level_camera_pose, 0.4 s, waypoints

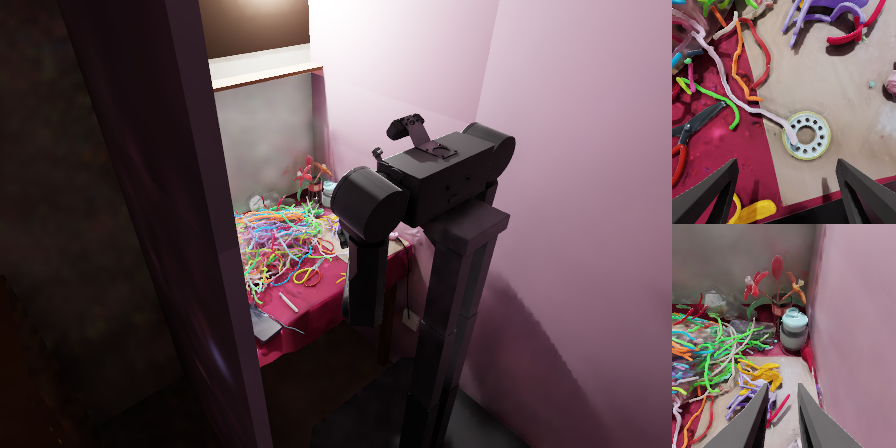R 114 704 1322, -58 42 70, 77 0 64, 22. L 57 863 1144, -20 88 42, 90 0 43, 75. Camera 944, 0 56 83, 100 0 0
R528676581442542570577500564022 L514716536480588542590500543075

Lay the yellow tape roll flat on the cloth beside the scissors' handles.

L518722541484593533591500543076
